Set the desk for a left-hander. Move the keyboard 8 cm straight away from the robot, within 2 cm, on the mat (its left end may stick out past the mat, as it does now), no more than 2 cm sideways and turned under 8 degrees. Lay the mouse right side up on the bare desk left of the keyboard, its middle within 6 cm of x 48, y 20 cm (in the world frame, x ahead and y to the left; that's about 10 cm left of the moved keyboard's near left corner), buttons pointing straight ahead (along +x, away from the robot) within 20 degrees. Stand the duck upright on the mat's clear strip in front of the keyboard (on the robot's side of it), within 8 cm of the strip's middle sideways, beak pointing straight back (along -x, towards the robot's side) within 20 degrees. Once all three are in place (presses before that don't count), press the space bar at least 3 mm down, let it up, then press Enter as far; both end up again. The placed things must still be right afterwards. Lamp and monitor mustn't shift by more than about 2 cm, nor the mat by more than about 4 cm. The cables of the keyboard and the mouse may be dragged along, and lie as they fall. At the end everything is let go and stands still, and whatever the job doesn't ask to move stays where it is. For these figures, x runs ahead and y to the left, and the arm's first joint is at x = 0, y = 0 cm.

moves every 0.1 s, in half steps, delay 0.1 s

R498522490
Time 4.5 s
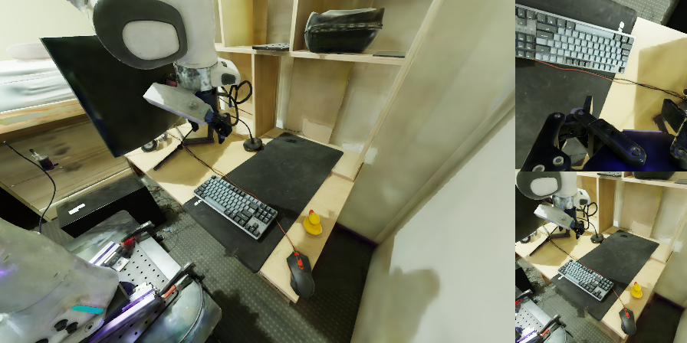C541 R461565364487596527411477539088e392464263

R495544479498502498500
R495570466493504497500
R496584460491508495500
R500584458489508494500
R501586455487510492500
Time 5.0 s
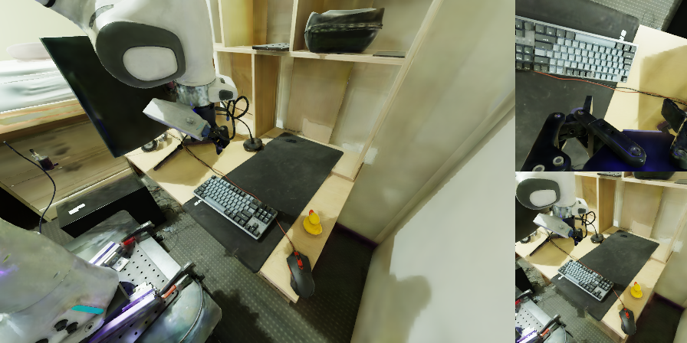C541 R459576359487596523412478541088e393464264

R501586455487510492500
R501586455487512492500
R499588456484512490500
R501590453484512490500
R499590456484510490500
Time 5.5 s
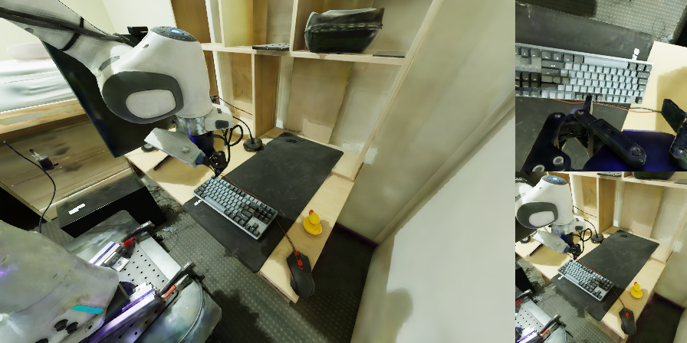C541 R458590352491598517414484548088e395463268

R499592456485510492500
R501592455485510492500
R502592457485512492500
R504594461485512492500
R503596465485512492500
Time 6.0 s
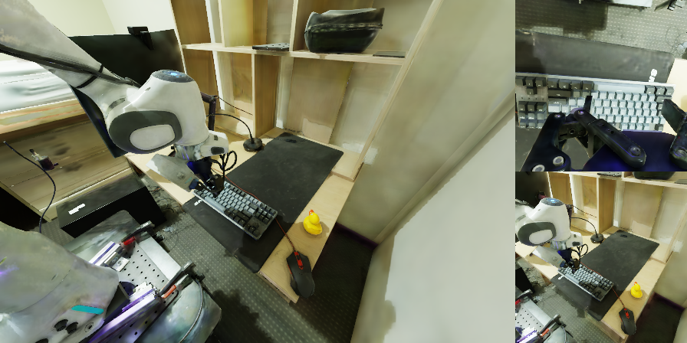C541 R456607344495599509416491554088e399463277

R503596469485510492500
R507600477487508492500
R507604483491506493500
R508602489493506495500
R507578493495504497500
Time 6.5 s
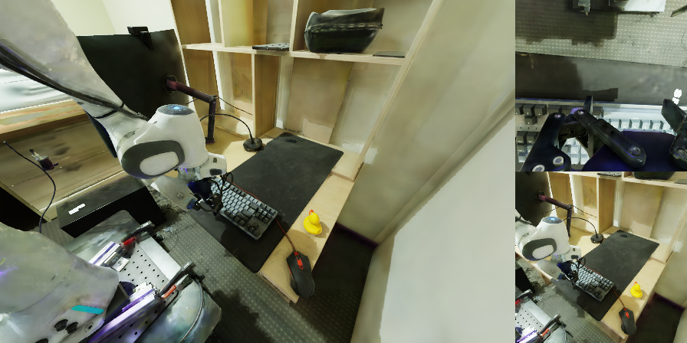C541 R455623339499600501419498558088e408466291

R510568500
R516556510
R518552513
R518548511
R518544509
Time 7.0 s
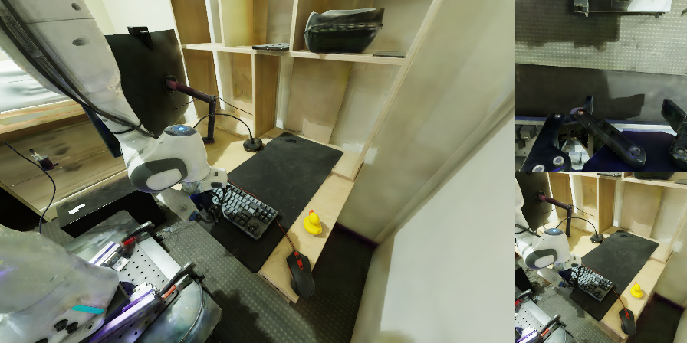C541 R455635338499600499420500560088e416471303

R517530507
R518522511
R521514517
R521510521
R524510523
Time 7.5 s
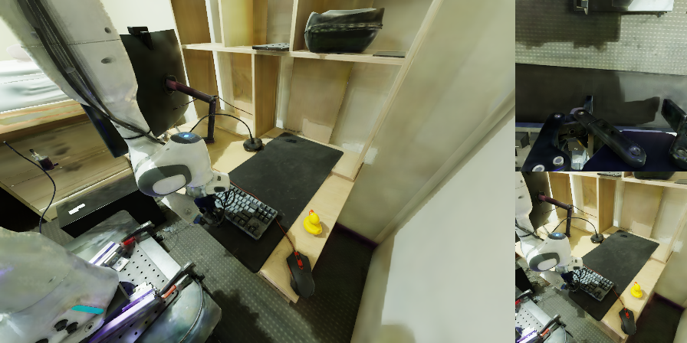C541 R456639339499600499420500560088e420475307

R521510521
R519510517
R514508512
R511506508
R509504507
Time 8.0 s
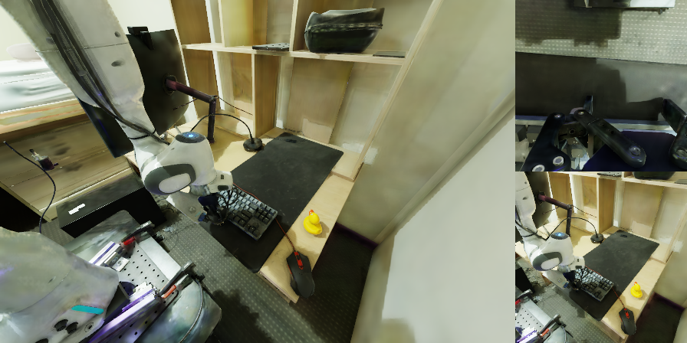C541 R458640342500600499420500560088e421476309

R509504507
R507502505
R507502505
R506502501
R504502501
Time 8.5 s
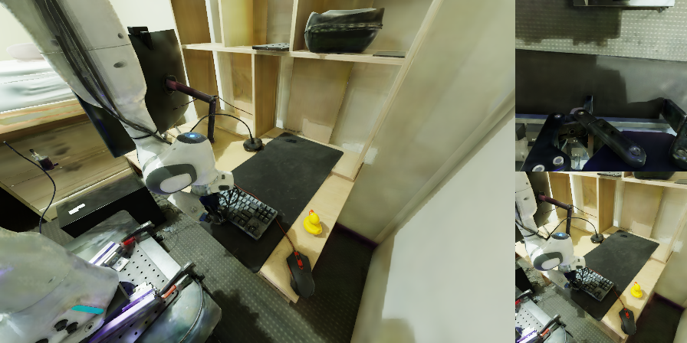C541 R458641342500600500420500560088e422476310

hold
hold
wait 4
R505498507
R510498515
R516498522
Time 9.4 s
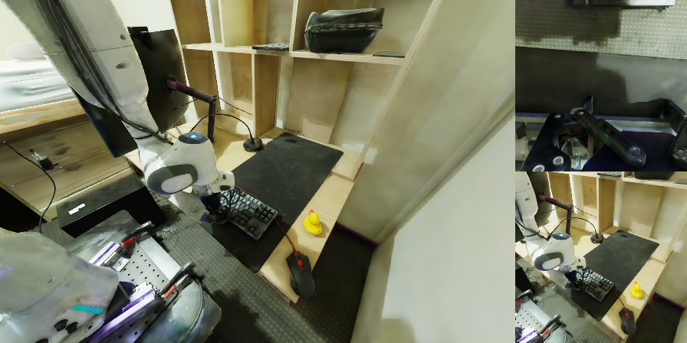C541 R459641343500600500420500560088e422477310

R516500526
R519496529
R524492537
R529492544
R534490551
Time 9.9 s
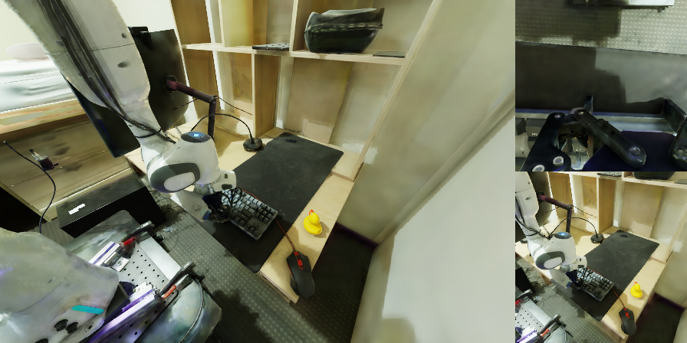C541 R460641344499600499420499559088e422477310

R539488559
R542492562
R540498561
R539502559
R539498559
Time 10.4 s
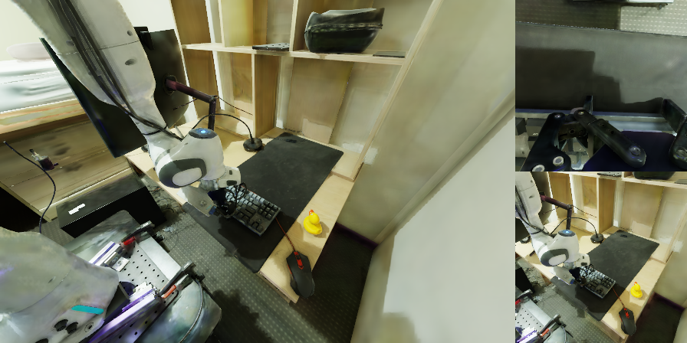C541 R463640348498600499419499559088e423478311

R542496560
R544494564
R542492564
R542490562
R542494562
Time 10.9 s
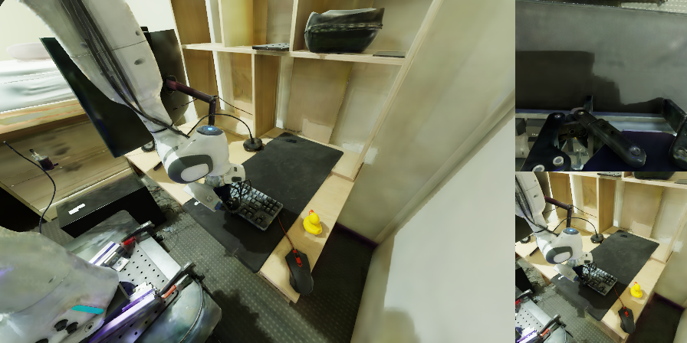C541 R466640352498600500420498559088e424479313

R540494561
R539498559
R539496557
R539494557
R537498555
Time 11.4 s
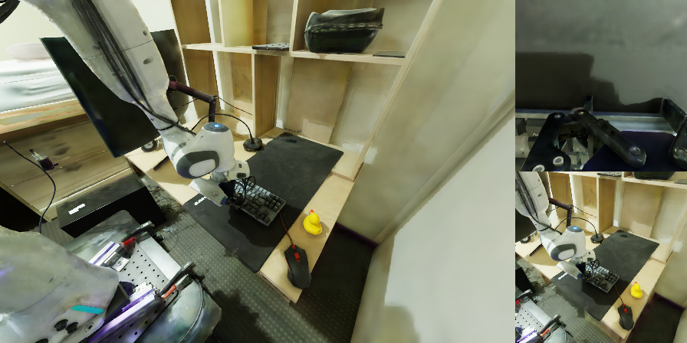C541 R469640357498600500420498560088e425480315

R537500553
R534498551
R536496551
R534494549
R531496544
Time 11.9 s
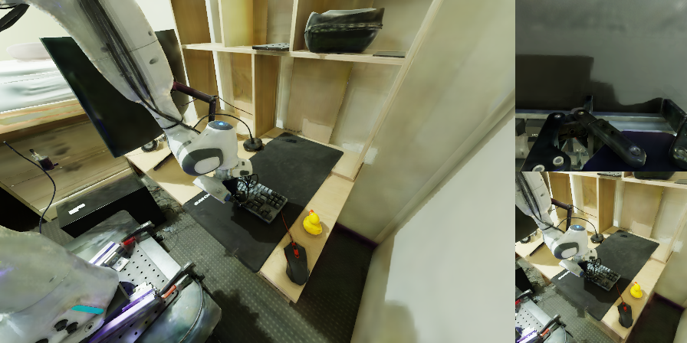C541 R471640360497600500420498560088e425482316

R528498538
R526498535
R524498535
R500500500500500500500
hold
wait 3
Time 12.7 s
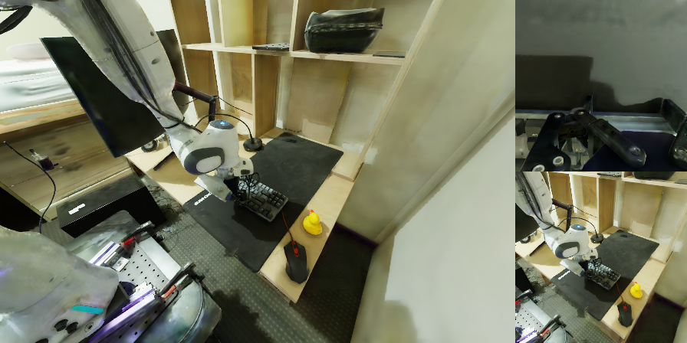C541 R472640361497600500420498560088e424481315

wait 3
R496480490
R491462481
R492424477500506500500
R494388475500512500500
R504380471498528500500
R508384470496542501500
R514408470496552503500
R519432469494556503500
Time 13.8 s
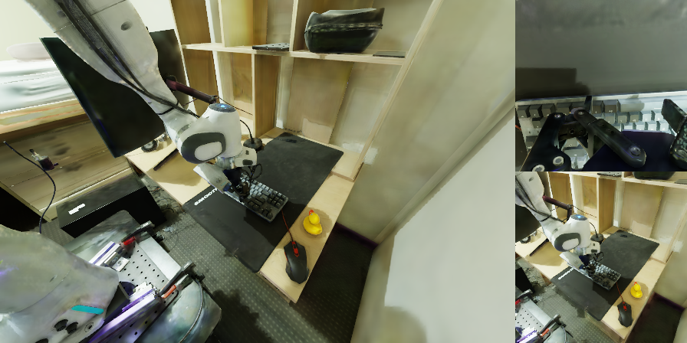C541 R477626359499600502429498570088e420475308

R527454467494556503500
R534466470494558503500
R543474475495558505500
R547478479495558505500
R550482482495558505500
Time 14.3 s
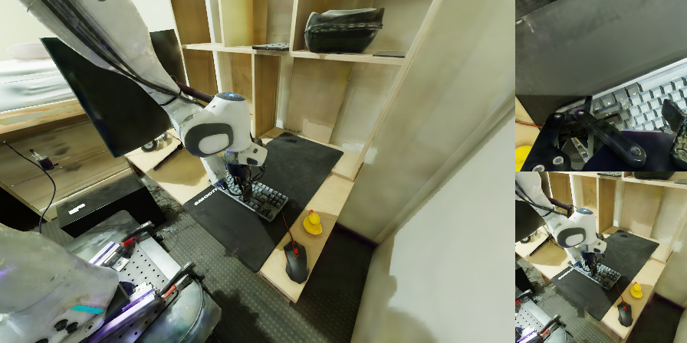C541 R485619354499600503457497590088e418472303

R552488484495560505500
R552494486495560505500
R553496488497562505500
R555498489497562507500
R555496489497562507500
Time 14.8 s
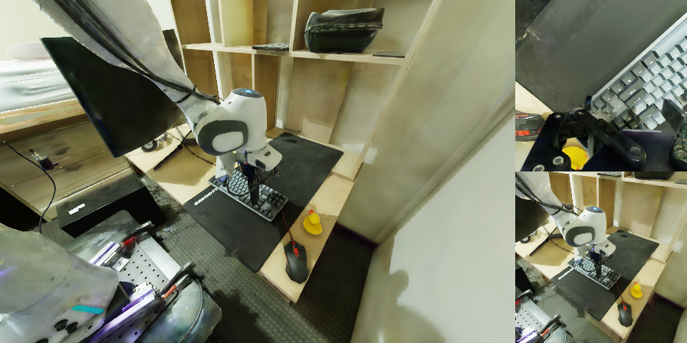C541 R496616351501600502491498600088e421473304

R557496489497560507500
R557496489497560507500
R557496489497560507500
R557496489497562507500
R557494489497562507500
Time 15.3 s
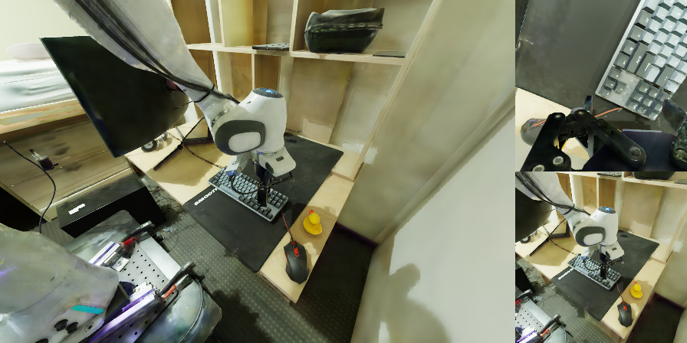C541 R508615348501600502527497596088e424476307

R559494491497562507500
R559494491497562507500
R559494491497562507500
R559496491497562507500
R559496491499562506500
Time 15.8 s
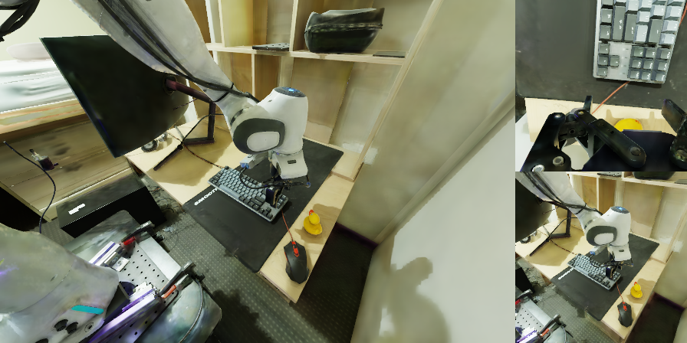C541 R520614344502600502560498580088e428480311

R561498491499562506500
R561500491499562506500
R561504491497560507500
R561506491497560507500
R564510492499558504500
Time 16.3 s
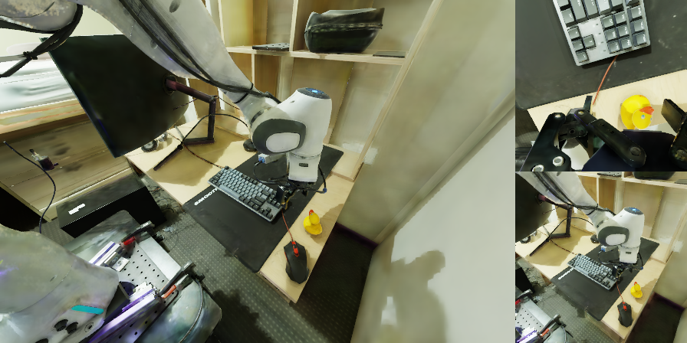C541 R532614341502600501584498554088e433485314

R560512493499554504500
R550512496499546504500
R542512498499532506500
R535510501499522506500
R529506502499516506500
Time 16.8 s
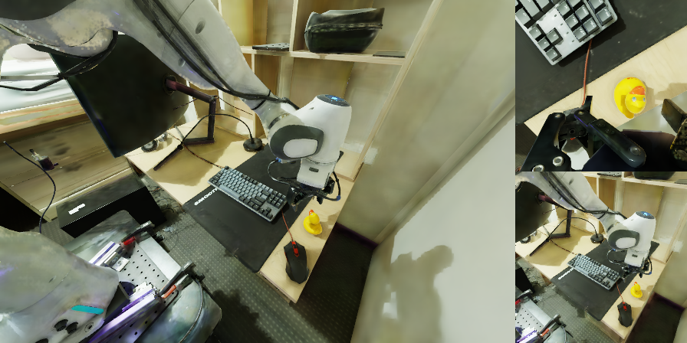C541 R542617338502600501595498530088e439492318

R523504505499512506500
R519502505501512506500
R515502506501510506500
R515502506501510506500
R513500506501510506500
